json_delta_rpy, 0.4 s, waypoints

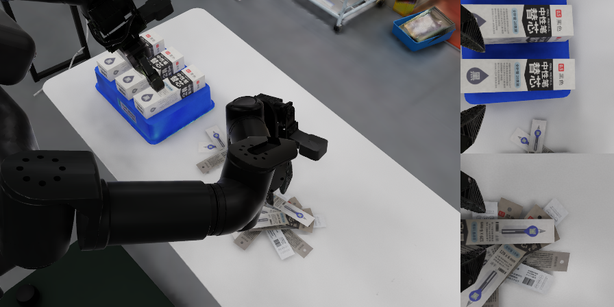R 484 -235 31, -13 -29 -95, -98 -13 18, 48. L 439 168 159, 25 -3 -97, -10 -99 0, 70. Camera -43 -610 1064, 42 43 -80, 72 -69 1

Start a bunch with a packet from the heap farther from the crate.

{"right": {"position": {"x": -1.5, "y": 0.2, "z": -1.8}, "rotation": {"roll": 0.3, "pitch": 0.3, "yaw": 0.1}, "grip": 0.30}, "left": {"position": {"x": 0.3, "y": 1.9, "z": 0.0}, "rotation": {"roll": 0.1, "pitch": 0.0, "yaw": 0.3}}}
